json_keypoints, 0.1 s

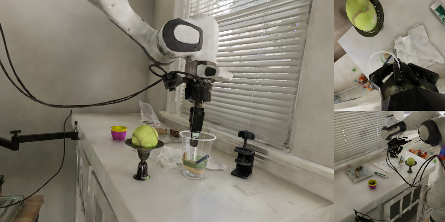R 572 -31 80, -6 -17 -98, 31 94 -17, 7. Camera 317 -591 241, 29 95 -13, 96 -28 9
{"arm": {"points": [578.5, -11.2, 197.7, 567.6, -43.6, 81.9, 575.8, -18.6, 77.2]}}

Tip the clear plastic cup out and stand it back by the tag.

{"arm": {"points": [565.0, -49.3, 209.9, 561.2, -60.4, 89.7, 569.4, -34.7, 90.1]}}
